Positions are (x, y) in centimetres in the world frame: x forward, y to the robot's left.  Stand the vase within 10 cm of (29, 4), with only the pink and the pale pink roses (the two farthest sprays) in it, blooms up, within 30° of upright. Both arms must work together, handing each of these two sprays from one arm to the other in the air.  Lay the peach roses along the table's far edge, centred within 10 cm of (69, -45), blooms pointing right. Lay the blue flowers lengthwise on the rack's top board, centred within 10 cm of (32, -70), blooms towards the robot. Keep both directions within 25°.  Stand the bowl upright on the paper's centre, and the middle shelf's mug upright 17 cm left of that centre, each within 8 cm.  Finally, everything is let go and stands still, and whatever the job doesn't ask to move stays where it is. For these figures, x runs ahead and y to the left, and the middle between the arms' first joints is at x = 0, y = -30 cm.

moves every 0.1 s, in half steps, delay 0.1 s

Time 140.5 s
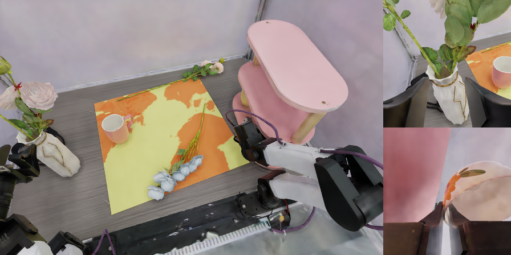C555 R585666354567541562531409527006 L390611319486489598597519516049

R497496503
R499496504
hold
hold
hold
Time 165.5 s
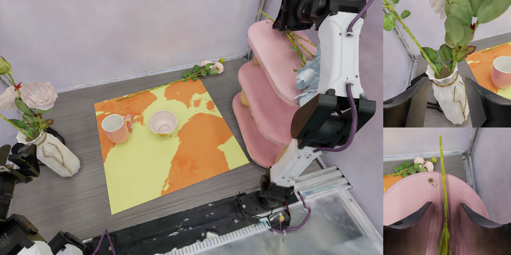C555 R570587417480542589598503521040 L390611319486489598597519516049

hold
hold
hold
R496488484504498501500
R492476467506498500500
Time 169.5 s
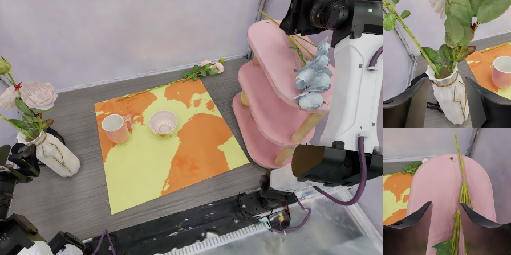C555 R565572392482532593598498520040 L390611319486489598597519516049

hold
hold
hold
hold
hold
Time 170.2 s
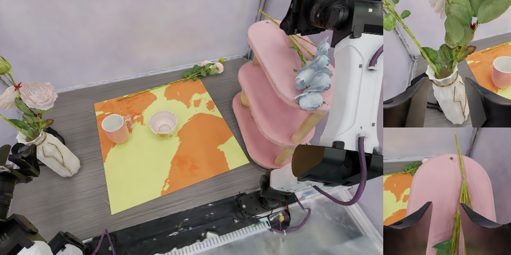C555 R565572392482532593598498520040 L390611319486489598597519516049

done
